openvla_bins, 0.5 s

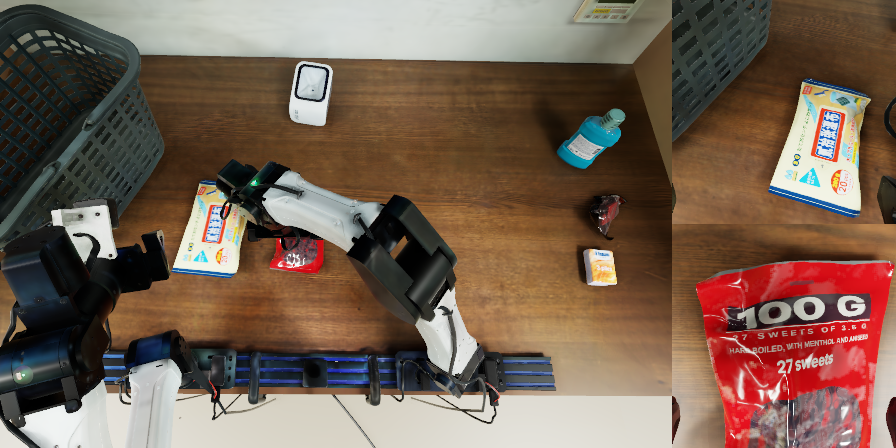R -91 11 844, 7 19 98, 100 -3 -7, 96. L -312 29 615, -14 -43 89, 98 -16 7, 95. Camera 843, 1 -37 -93

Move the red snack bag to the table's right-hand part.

128 133 142 128 127 129 255 128 128 128 128 128 128 255
